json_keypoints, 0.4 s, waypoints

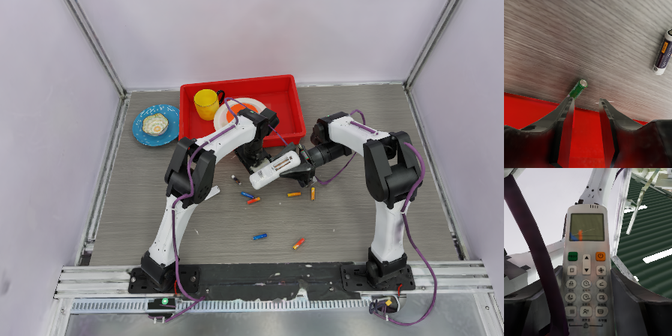R 248 -32 215, -40 91 -10, -92 -40 0, 47. L 395 68 32, 3 6 -100, -56 82 4, 28. Camera -176 18 947, 50 3 -86, -1 -100 -4
{"right": {"points": [295.8, -141.9, 227.6, 278.9, -19.1, 215.3, 217.8, -45.5, 215.6]}, "left": {"points": [390.9, 60.2, 151.3, 380.9, 87.9, 32.5, 408.2, 48.0, 30.7]}}

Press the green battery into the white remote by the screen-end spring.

{"right": {"points": [295.9, -141.9, 227.8, 274.1, -21.2, 215.6, 222.9, -43.4, 215.7]}, "left": {"points": [379.4, 50.1, 127.1, 384.3, 81.7, 8.9, 410.5, 41.5, 9.0]}}
